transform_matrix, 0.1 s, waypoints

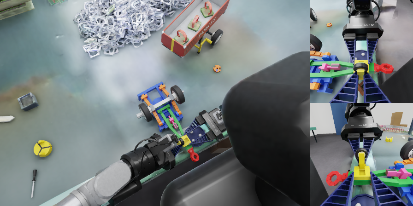R 195 -42 71, -4 100 -8, 100 4 0, 36. L 193 -5 86, 3 -88 -47, -100 -4 0, 12. Camera 92 151 918, 31 -17 -94, -48 -88 0
right matrix: -0.004 0.999 -0.039 0.195 0.083 0.039 0.996 -0.042 0.997 0.001 -0.083 0.071; gripper: 0.036
left matrix: 0.014 -0.999 0.034 0.193 -0.475 -0.036 -0.879 -0.005 0.880 -0.004 -0.475 0.086; gripper: 0.012

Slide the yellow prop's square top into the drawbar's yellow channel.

right matrix: -0.002 0.999 -0.039 0.194 0.083 0.039 0.996 -0.041 0.997 -0.001 -0.083 0.071; gripper: 0.000
left matrix: 0.005 -0.999 0.033 0.194 -0.477 -0.031 -0.878 -0.005 0.879 -0.012 -0.477 0.085; gripper: 0.025
